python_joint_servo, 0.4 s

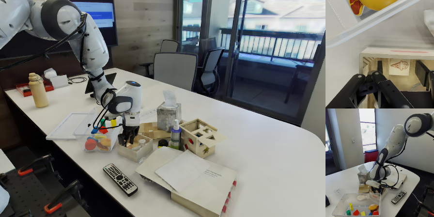R joints 5 55 2 -105 18 156 71, 580 90 32, -8 16 -98, 99 15 -5, 53. Camera 41 -599 649, 69 58 -43, 64 -77 -1
arm.servo_j([0.095, 0.963, 0.029, -1.828, 0.306, 2.714, 1.236])
arm.gripper.move(0.053)

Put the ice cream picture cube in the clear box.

arm.servo_j([0.092, 0.969, 0.030, -1.823, 0.306, 2.712, 1.232])
